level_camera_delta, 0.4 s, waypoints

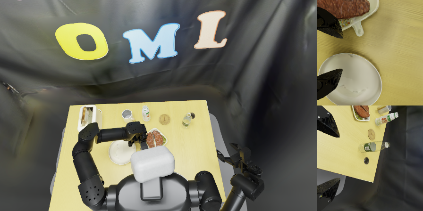R 396 1141 318, -35 56 75, 91 1 42, 92. L -183 1324 380, -26 96 -9, -91 -28 -30, 73. Camera 1389, -1 88 47, 100 1 0

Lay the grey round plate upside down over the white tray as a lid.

L489537496500500501459
